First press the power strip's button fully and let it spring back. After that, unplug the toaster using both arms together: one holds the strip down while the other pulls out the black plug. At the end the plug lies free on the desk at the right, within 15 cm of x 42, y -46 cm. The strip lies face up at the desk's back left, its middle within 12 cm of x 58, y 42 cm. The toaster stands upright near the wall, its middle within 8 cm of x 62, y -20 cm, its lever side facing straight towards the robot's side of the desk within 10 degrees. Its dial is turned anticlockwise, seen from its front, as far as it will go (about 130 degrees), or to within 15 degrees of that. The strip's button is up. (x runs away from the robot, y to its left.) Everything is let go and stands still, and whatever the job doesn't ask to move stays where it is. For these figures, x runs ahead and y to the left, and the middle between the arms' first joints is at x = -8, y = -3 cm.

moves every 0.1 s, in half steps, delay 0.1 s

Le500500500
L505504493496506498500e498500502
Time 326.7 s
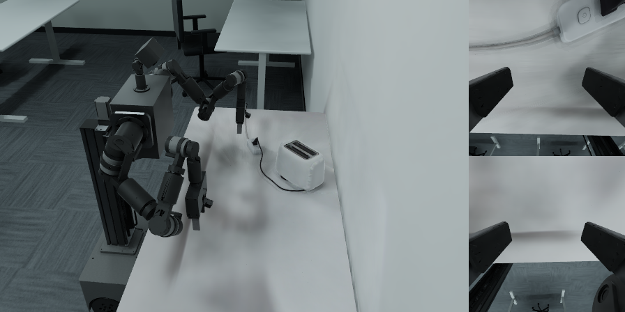C534 R464770542502600500488500401086e436744507 L506795748497600501493501400086e465765769

L507508489492514499500e496502504
L507510489490520501500e495502507
L507512487488524499500e493502511
L508514485484528498500e490504515
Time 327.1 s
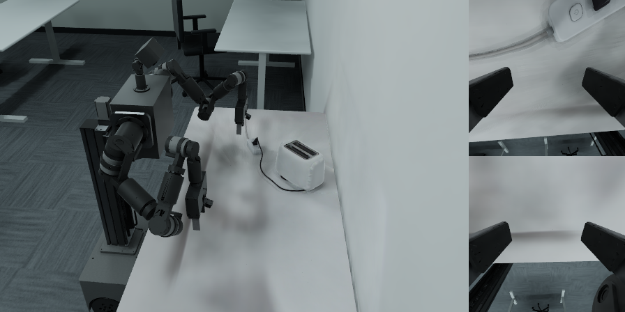C534 R464770542502600500488500401086e436744507 L506797746496600495478494403086e464765771

L510514483481532496500e490504515
L514512480479534494500e488502517
L514512480479536492500e488502517
L516510480477538489500e486502520
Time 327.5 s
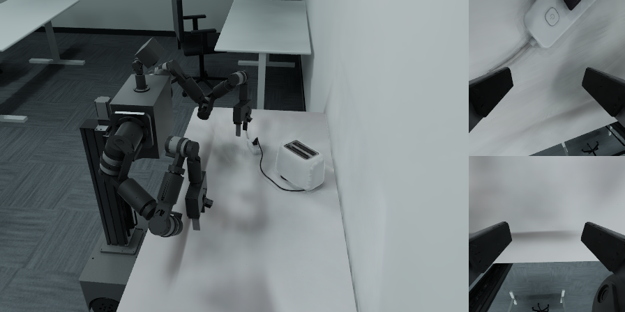C534 R464770542502600500488500401086e436744507 L509800743497598481453482414086e462766775

L518508480476538487500e484502520
L520506482476536485500e486502520
L522502481476536481500e484502520
L522498483475534479500e484500520
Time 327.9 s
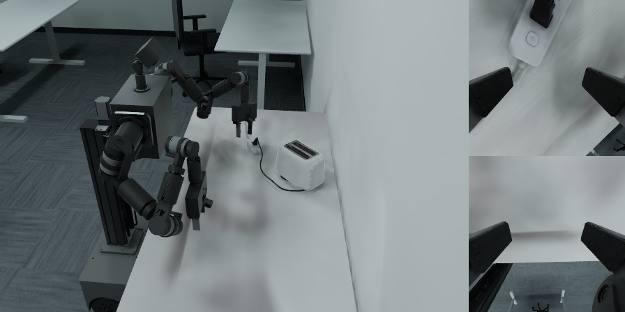C534 R464770542502600500488500401086e436744507 L512801739500593464427476436086e458766779

L525494485477532478500e486500520
L527492489479530476500e486498518
L527488491481526474500e486500518
L525488493483522474500e486500518
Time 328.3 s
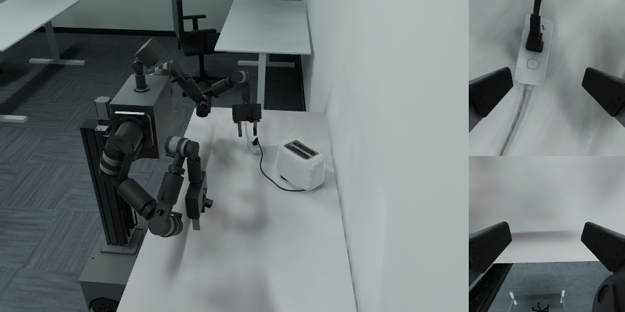C534 R464770542502600500488500401086e436744507 L518799737506586450411482459086e455766783

L526486495485518475500e488500515
L524486497487516477500e489498511
L522488500490514479500e491498511
L518490500492510483500e493500509
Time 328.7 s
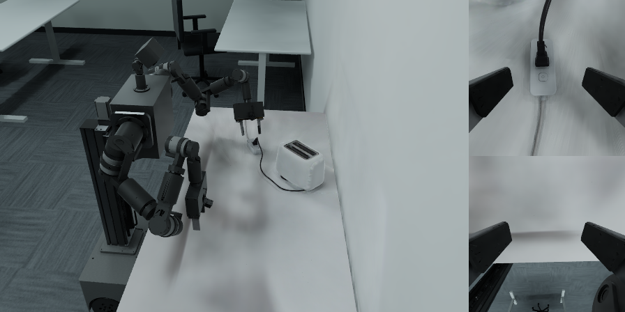C534 R464770542502600500488500401086e436744507 L522797736513579440404495473086e453766786

L514492498495506489500e494500505
L510494499497502492500e498500502
L506496499e498500500
hold
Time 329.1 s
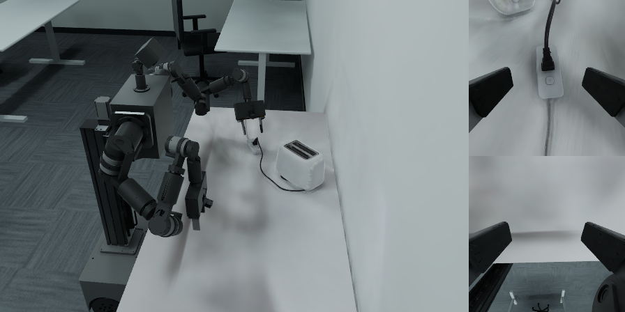C534 R464770542502600500488500401086e436744507 L524796736515577438403500475086e452766787

hold
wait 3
L499506492500494500460
L498512484500490500460
L496516484500490500460
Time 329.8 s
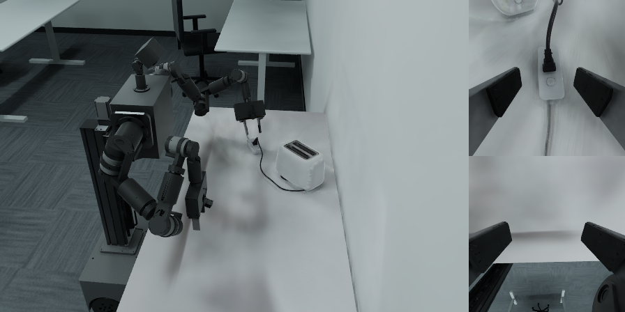C534 R464770542502600500488500401086e436744507 L524796735518577439404500471051e450767786

L496518484500488500460
L499522490500492500466
L500524496500498500481
L500522500
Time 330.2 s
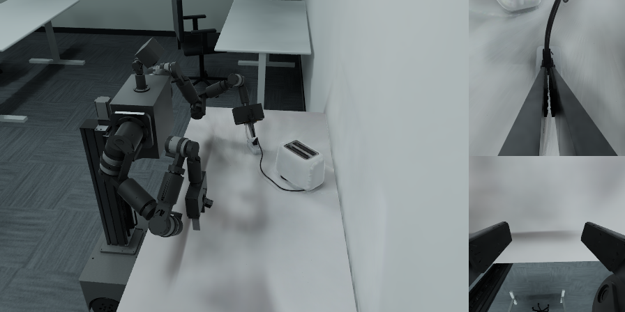C534 R464770542502600500488500401086e436744507 L524800733522577440406500466000e447771784

L500522500
L500518500
L498512500
L500510500
